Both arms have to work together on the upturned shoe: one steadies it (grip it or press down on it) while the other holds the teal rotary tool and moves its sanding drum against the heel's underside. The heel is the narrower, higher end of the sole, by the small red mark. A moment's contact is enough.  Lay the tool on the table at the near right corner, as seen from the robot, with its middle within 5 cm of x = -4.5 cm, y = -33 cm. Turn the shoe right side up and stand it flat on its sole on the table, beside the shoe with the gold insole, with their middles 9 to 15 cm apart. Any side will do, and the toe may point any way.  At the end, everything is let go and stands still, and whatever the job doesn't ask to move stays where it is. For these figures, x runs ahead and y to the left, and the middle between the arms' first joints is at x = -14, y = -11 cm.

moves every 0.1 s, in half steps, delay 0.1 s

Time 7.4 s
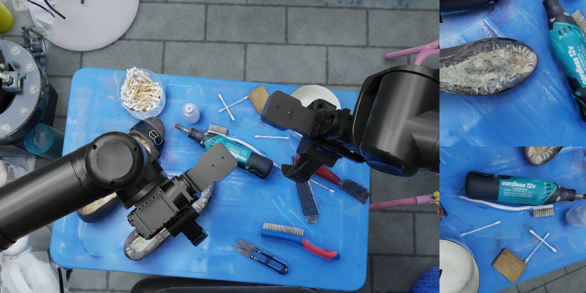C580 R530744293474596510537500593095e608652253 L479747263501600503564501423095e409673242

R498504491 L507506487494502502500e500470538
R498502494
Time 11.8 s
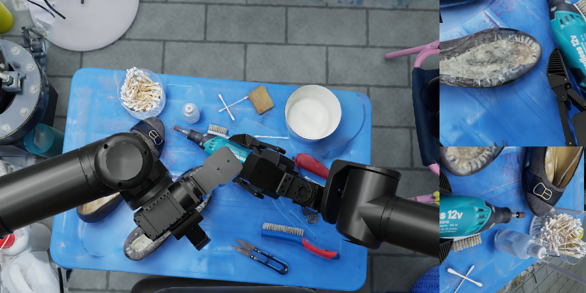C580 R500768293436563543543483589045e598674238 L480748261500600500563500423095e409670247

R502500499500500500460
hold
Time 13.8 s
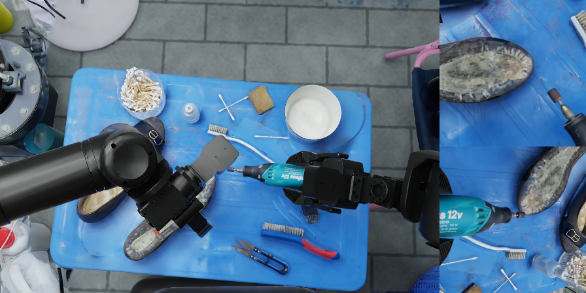C580 R531749278443580517511487599045e623645234 L480757266500600501569500428095e410667250

R551472468495478484490 L500558510
R551476465493476485490 L501556502
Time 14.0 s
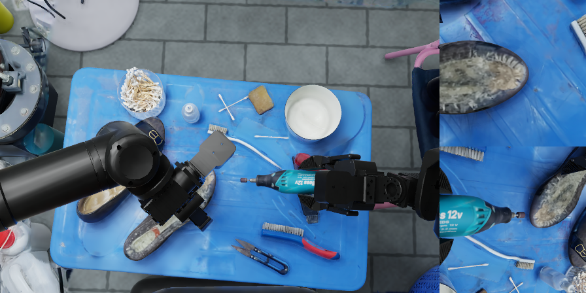C580 R537747274447584511502488599045e625640233 L479763268500600501572501430095e412669250

R550480463493476485490 L500556500
R547484466495480487490 L500542497
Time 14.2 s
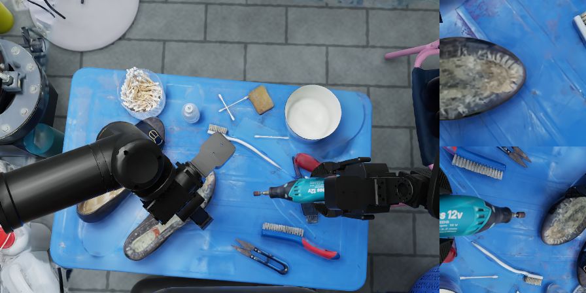C580 R543745271451587504493491599045e627636231 L480768269500600501572501430095e414670249

R538486470496484488490 L502526496
R532488475495486491490 L502518499
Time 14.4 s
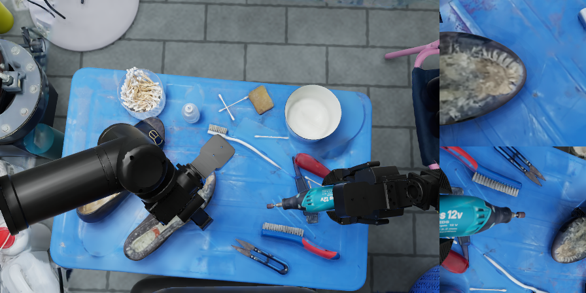C580 R548744267456590499486494599045e628633229 L479772268500600501572501430095e415671249

R515492486498492497490 L502510499
R511492491499494496490 L502504499
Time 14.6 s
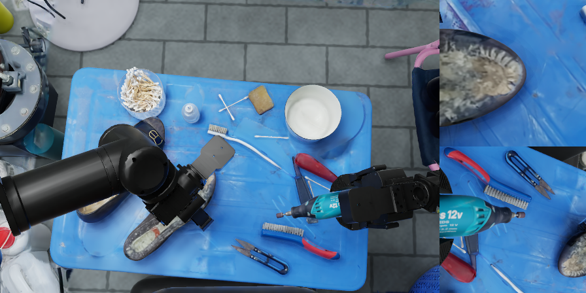C580 R551743265459591496481496598045e629632228 L479773268500600501572501430095e416671249

R511492489499492496490
R513492487498492497490 L503502500
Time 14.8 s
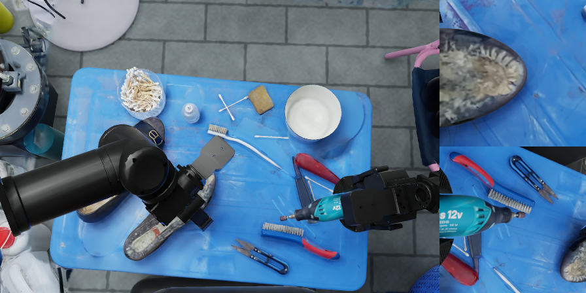C580 R552742264461592495479497598045e629631227 L479773268500600501572501430095e416672249

R510494490498494497490
R509494493498494497490
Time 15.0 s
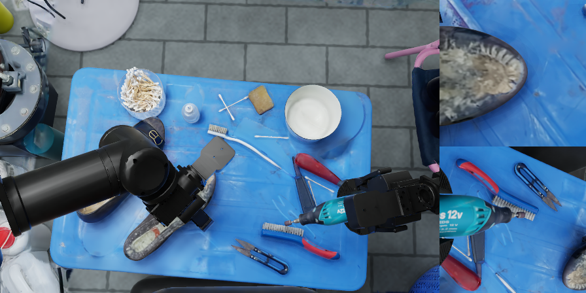C580 R554742262462592493477498597045e629630227 L480774268500600500572500430095e416672249

R507494492499494498490
R508496494500494497490
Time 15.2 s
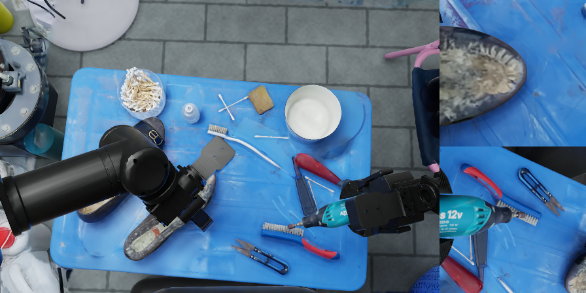C580 R555742262464593491475499597045e630629226 L480774268500600500572500430095e416671249

R508496491500494497490
R504496495
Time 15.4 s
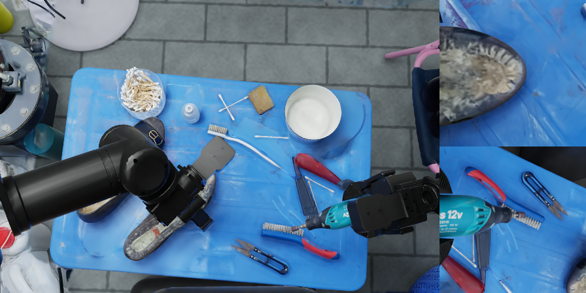C580 R557742261465593491473499596045e630629226 L480774268500600501572500430095e416671249

R499496498
R494498499
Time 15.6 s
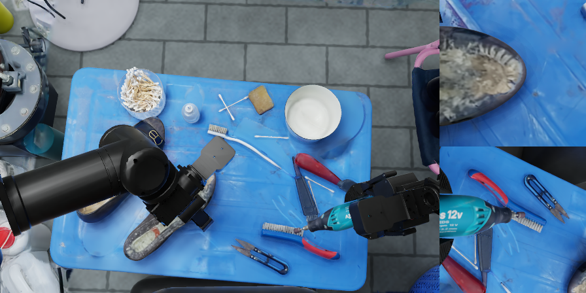C580 R557741260466593490472500596045e630628226 L480774268500600501572500430095e416671249

R496498501
R496498501
R496498501
R497498500
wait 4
L500500500500500500460
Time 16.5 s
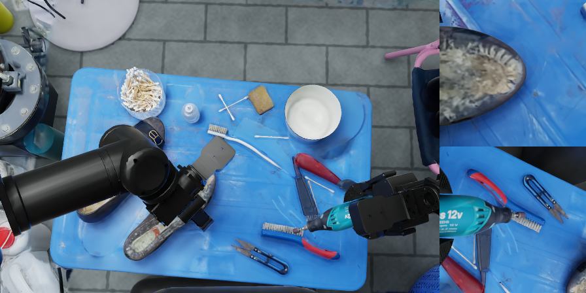C580 R557741260465593490472499596045e630628226 L480774268500600501572500430095e416671249

L500500500500500500460
L500500500500500500460
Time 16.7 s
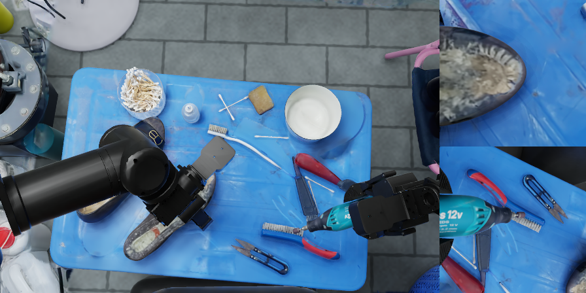C580 R557741260465593490472499596045e630628226 L480774268500600501572500430085e416671249

L500500500498500501460
L500500500500500500460
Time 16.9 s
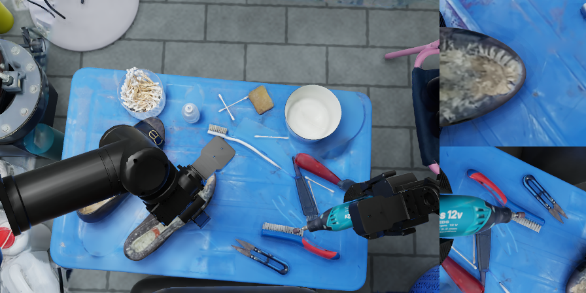C580 R557741260465593490472499596045e630628226 L480774268500600500572500430079e416671249

L500500500500500500460
hold
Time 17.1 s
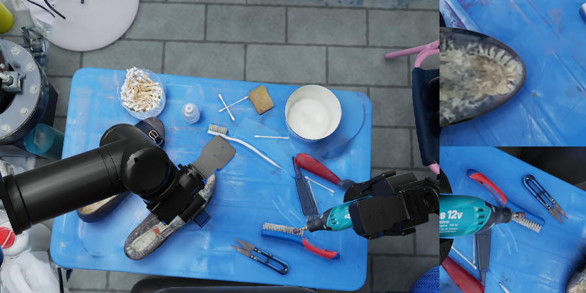C580 R557741260465593490472499596045e630628226 L480774269500600501572501430079e416671249

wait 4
R486500495498502501490 L500492500500494500490
R474498492 L500484500500488500490
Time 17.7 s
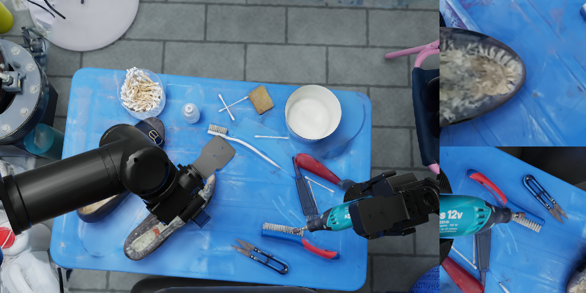C580 R557741260465593490472500596045e630629226 L480774268500600500572500431079e416671249

R452498487498500504490 L501482504502478499490
R441498483498500507490 L502482503502472499490
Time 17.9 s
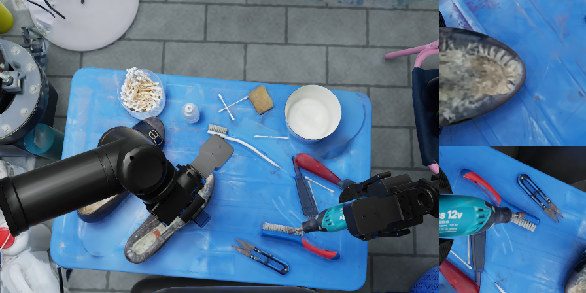C580 R553741260465593490473500596045e629630227 L479772268499600500576501435079e415672248

R434498478498502507490 L500488500500466500490
R435498475496502505490 L503494500499462498490
